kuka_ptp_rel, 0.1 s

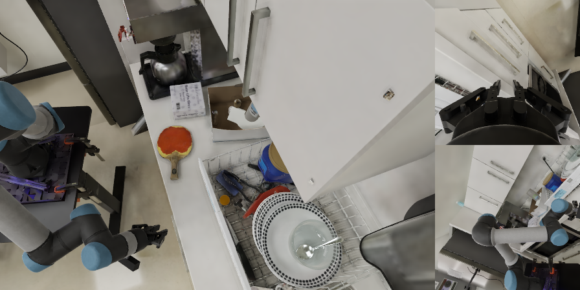R joints -237 -56 112 -143 -54 60, 534 -311 15, 48 35 -80, -81 53 -25, 31. Camera 730 -513 1076, 4 45 -89, 100 -7 0

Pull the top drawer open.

PTP_REL {A1 -0.70, A2 0.29, A3 0.13, A4 -0.60, A5 0.75, A6 -4.12}
GRIP(30.4)
